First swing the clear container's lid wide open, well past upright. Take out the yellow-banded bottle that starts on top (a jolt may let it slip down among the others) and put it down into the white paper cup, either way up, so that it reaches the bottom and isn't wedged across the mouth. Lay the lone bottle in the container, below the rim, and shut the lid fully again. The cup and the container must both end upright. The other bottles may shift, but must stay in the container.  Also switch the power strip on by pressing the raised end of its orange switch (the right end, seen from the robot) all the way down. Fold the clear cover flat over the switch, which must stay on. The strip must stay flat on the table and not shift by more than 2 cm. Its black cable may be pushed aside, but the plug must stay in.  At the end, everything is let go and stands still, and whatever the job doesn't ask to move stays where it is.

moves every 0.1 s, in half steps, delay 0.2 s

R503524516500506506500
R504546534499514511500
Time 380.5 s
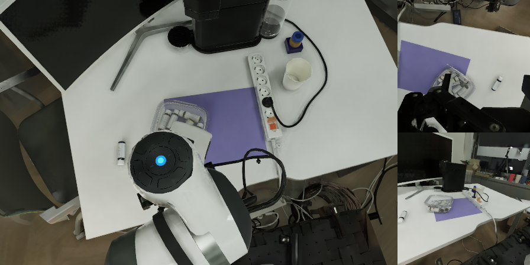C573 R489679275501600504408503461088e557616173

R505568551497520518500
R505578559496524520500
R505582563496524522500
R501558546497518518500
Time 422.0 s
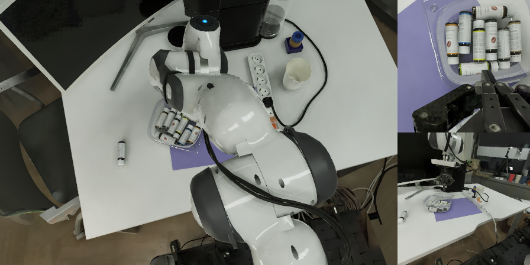C573 R489762352487597478412498547000e522630270

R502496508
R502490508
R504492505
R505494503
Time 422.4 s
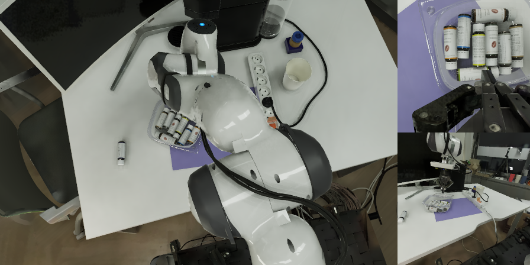C573 R488765351487596477412499547000e521632271

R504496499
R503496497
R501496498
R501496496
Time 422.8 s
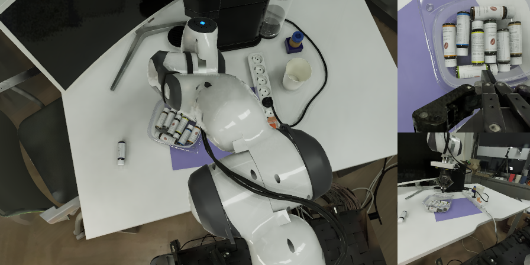C573 R489764352487597477412499547000e521632271

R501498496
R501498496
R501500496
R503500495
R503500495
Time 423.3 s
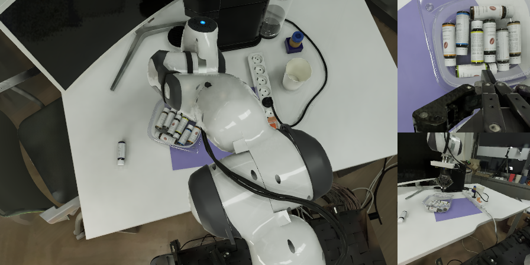C573 R489764352487597478412499547000e521632271

R495520485501500498514
R491538476503500497514
R484558467503502495511
R480570462503502495500
R481572472503504495500
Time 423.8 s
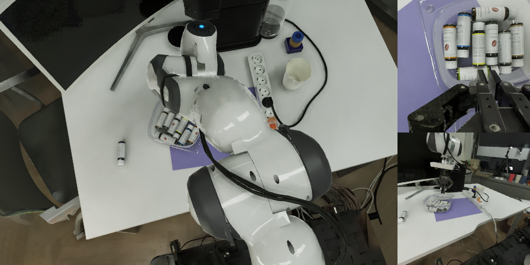C573 R488766350488597479412499547012e520632271

R485570484
R488564495
R490560503
R492550509
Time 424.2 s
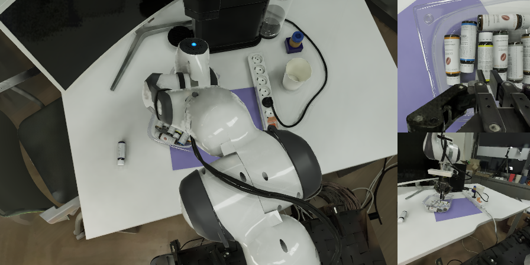C573 R487775345491598480411501546014e517634271

R490544509
R488534510
R488528510
R489526512499504504505
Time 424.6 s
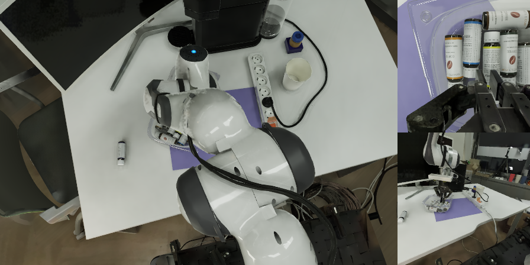C573 R488781344492598480412502547014e516636273

R489526512499502504505
R489534512499502504509
R489538512499502504505
R489540512
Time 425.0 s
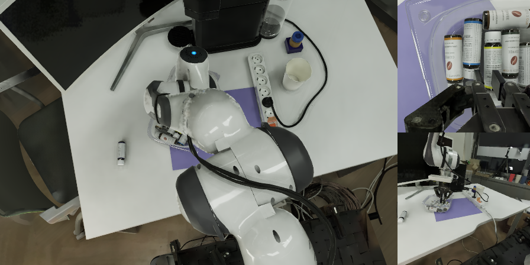C573 R488782344491598480412502547019e516637273

R488546510
R488550510
R490556509
R490562509
R490562509
R490562509
R490562509
R490562509
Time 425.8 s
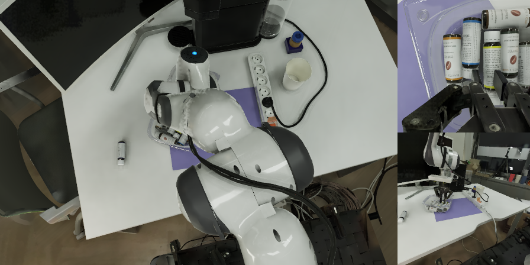C573 R487782344491598481412501548024e516637273

R490562509
R490562509
R490562509
R490562509
R492562509
R495534504495500504500
R498504499491498505500
R496500501491498505500
R492494502491498505500
R488494508491498505492
R483496512493498506492
R483496512493498506494
R486500510495498504500
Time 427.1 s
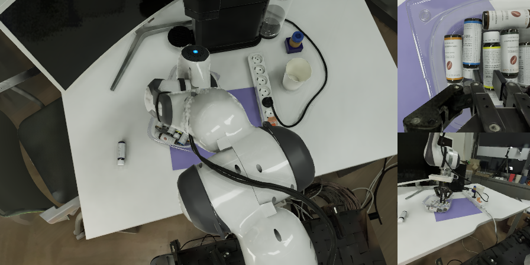C573 R487781344490597479412501547019e517637274

R488502508493498504500
R490504507495500504500
R490504507495500504500
R492504507495500504500
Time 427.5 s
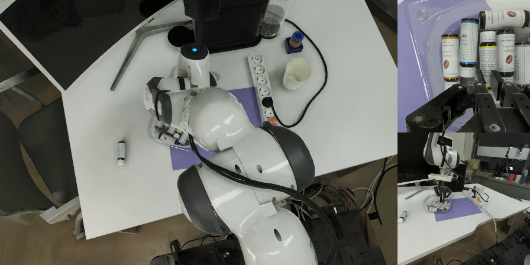C573 R487781345490597479412501547016e517637274

R492506507495500504500
R496508507
R497508505
R499506502
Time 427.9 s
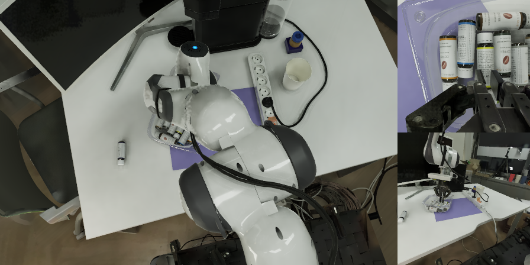C573 R486780345489597478412501547016e517637274

R498504501
hold
hold
R499496498
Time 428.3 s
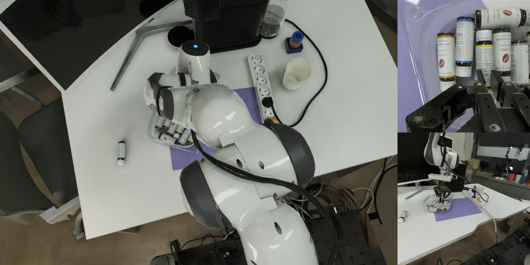C573 R486782346488597477412500547016e517639276

R499496498
R499496498
R499496498
R499496498
R499496498
R499496498
R499496498
R499496498
R499496498
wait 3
R503500497
R503502497
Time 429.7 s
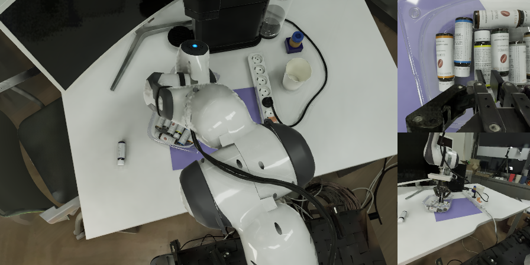C573 R485781346488597477412500547016e517639275

R504506499
R506512500
R506516500
R506522500
R508524500
R509528502
R507524502
R506522505
R506520505
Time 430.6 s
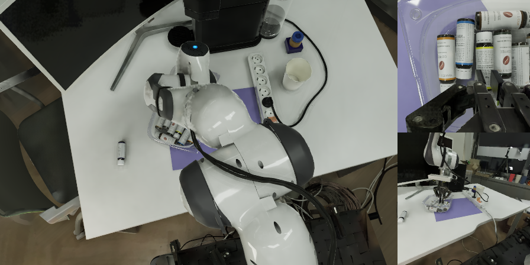C573 R485782345488596476412501547016e517639276

R506520505
R506520505
R506520505
R506520507
R507520504
R507520504
R507518504
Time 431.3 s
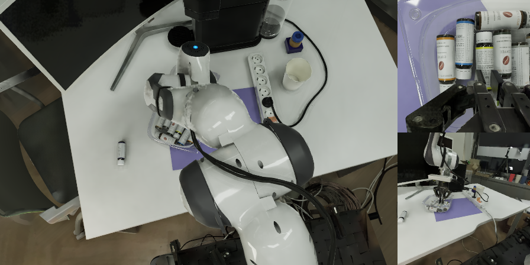C573 R485782345488596476412500547016e517639276

R508514506501500498508
R508508506501500498508
R508516506501500498505
R505516509
R502514508
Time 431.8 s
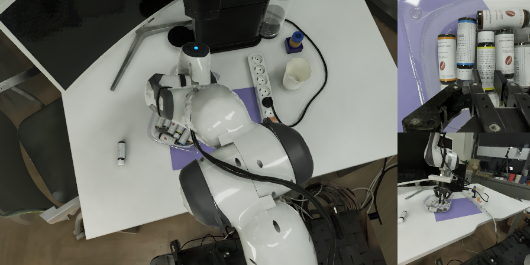C573 R486783345488596476412501547024e517640276

R502520508
R502526506
R502532506
R502534506
R504534505
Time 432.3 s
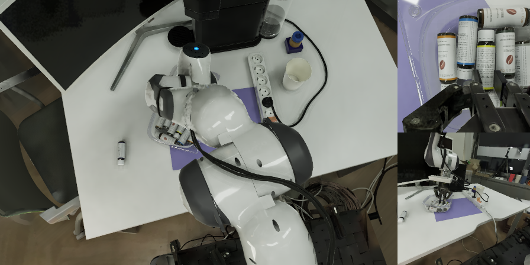C573 R486784345488596476412501547023e517640276

R503532503
R503532503
R503532503
R503532503
R503532503
R503532503
R503532503
R503540503
R503548503
R503552503
R503558503
R503564503
R503570503
R503572503
R503572503
R503572503
R503570503
R503570503
R503570503
R503570503
R503570503
R503570503
R503570503501498498477
R503570503501498498477
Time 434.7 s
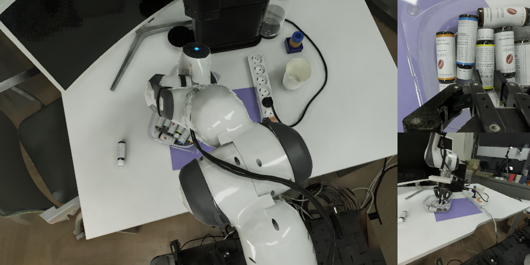C573 R486784346488596477412500547023e517640277

R503570503499498498478
R503570503499498498479
R503570503499498498479
R503570503
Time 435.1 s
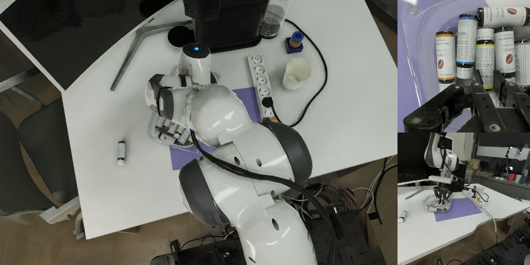C573 R486784346488596477412500547021e517640277

R503570503
R503570503
R503570503
R503570503
R503570503
R503570503
R503570503
R503570503
R503570503
R503570503
R503570503
R504570501499500498514
R504570499
R504576499
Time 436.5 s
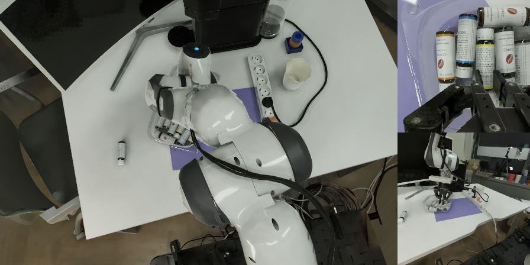C573 R486784346488596477412500547021e517640277

R500500500500500500500
R500500500
R500498500
R501500498500500500496
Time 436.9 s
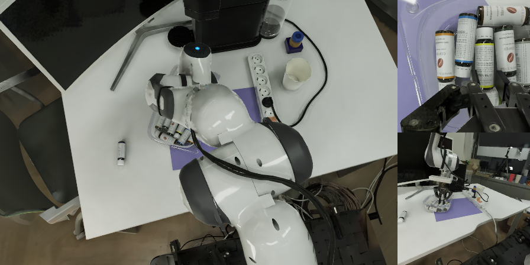C573 R486784346487596477412500547028e517640277

R501508496499500498493
R501506496500500500495
hold
hold
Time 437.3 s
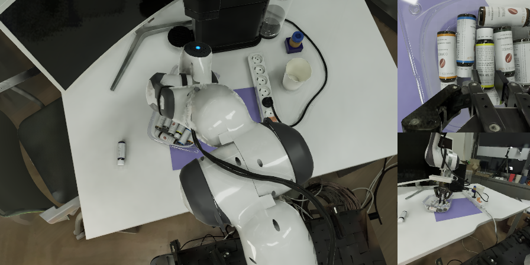C573 R486784346487596476412500547026e517640276

hold
hold
R498500501502498499500
R498498501
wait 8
R498494501501498498506
R498490501501498498506
R498490501501498498495
R499496498499498498490
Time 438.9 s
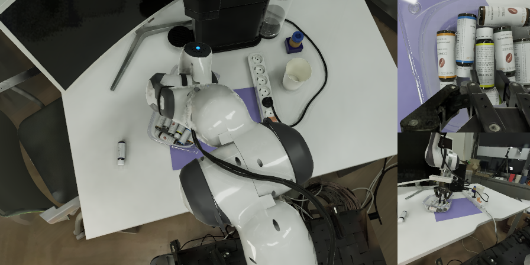C573 R486783346487596477412499547031e517640276

R500496500499498498493
R501494502
R501494504
R501494504
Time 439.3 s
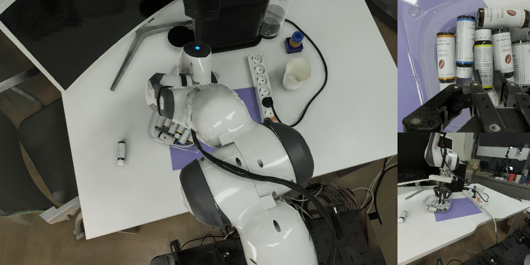C573 R486783346487596477412499547023e517640276

R501494504
R501494504
R501494504
R499494504
R499494502
R499494502
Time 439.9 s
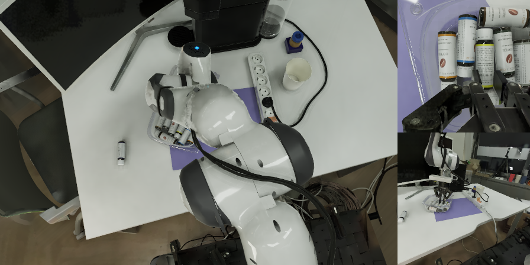C573 R486783346488597477411500546024e517640276

R500496500
hold
hold
hold
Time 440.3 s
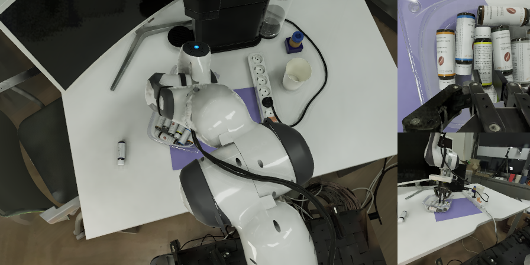C573 R486783347488597477411499546024e517640276

R501500498491492490500
R499502498482484480500
R497510505485486484500
R494526514492492488500
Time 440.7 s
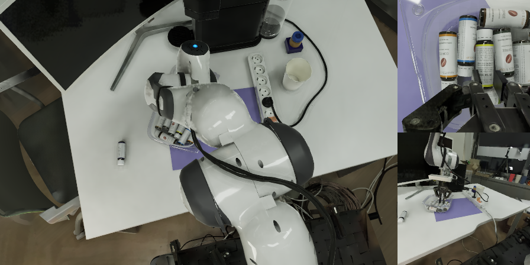C573 R486782345490596474410503544024e517640276

R498546513496496495500
R503552511
R503548510
R502542512
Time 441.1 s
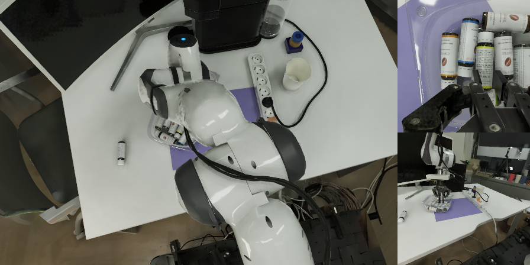C573 R486782345497595469409510540024e515643277

R497540509
R496546507
R496552507
R496558507
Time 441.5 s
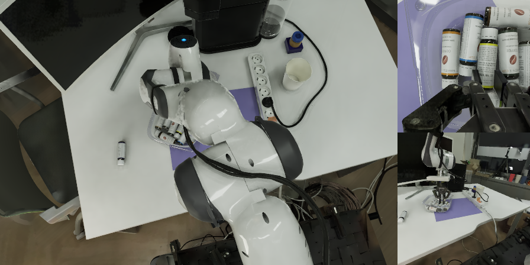C573 R486784346498595469409511540024e515645278

R496558507
R496558507
R496558507
R496558507
R496558507
R496558507
R496558507
R496558507
R496558507
R492562507
R490568507
R490574507
R488580508
R488582508
R488582508
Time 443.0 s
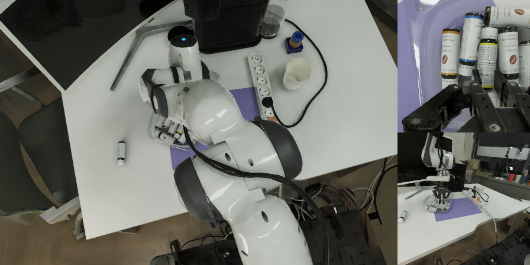C573 R486784346498595468409511540024e515645279

R488582508
R488580508
R488580508
R488580508
R488580508
R488580508
R488580508
R488580508504498501476
R488580508504498501476
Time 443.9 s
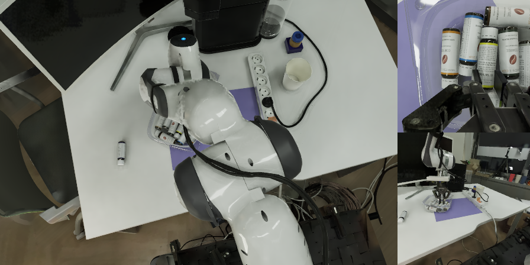C573 R486784346498595468409511540024e515645279

R488580508504498501477
R488580508504498501478
R488580508504498501479
R488580508
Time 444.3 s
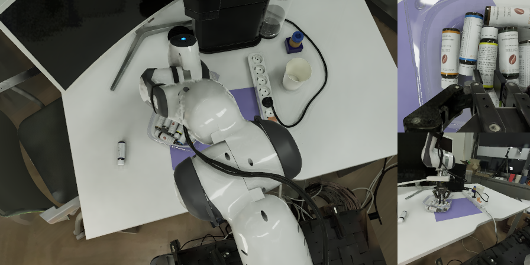C573 R486784346498595468409511540021e514645279

R488580508
R488580508
R488580508
R489586505508500500490
R491592505513502500490
R490596503516504499490
R492602502522504497490
R492608502527504498490
R492608502525504499490
R492606502520502498490
